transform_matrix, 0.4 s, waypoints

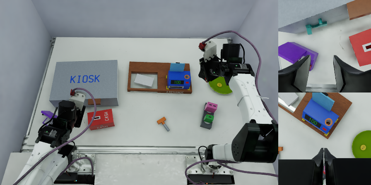R 354 -265 226, 60 37 -70, 53 -85 1, 0. L 194 313 118, 75 11 -65, -14 -94 -31, 43. Camera -166 6 976, 49 0 -87, 1 -100 0
right matrix: 0.592 0.534 0.604 0.354 0.382 -0.845 0.373 -0.265 0.710 0.010 -0.704 0.226; gripper: 0.000
left matrix: 0.648 -0.140 0.748 0.194 -0.326 -0.939 0.106 0.313 0.688 -0.313 -0.655 0.118; gripper: 0.043

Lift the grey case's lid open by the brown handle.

right matrix: 0.283 0.889 0.360 0.474 0.559 -0.458 0.691 -0.221 0.780 0.006 -0.626 0.187
left matrix: 0.473 -0.435 0.766 0.192 -0.764 -0.636 0.111 0.277 0.439 -0.637 -0.633 0.124; gripper: 0.044
